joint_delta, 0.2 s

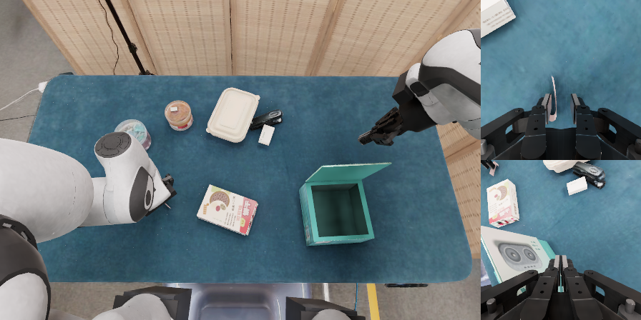R joints -9 -1 -6 -129 28 114 -134, 476 -282 235, -6 47 -88, 85 -45 -29, 1. L joints -12 3 13 -164 -8 162 98, 325 260 33, -10 -3 -99, -71 70 5, 26. Camera 148 10 847, 37 2 -93, 8 -100 1

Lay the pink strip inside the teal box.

R500500500500500499500499 L498535485513467519513498
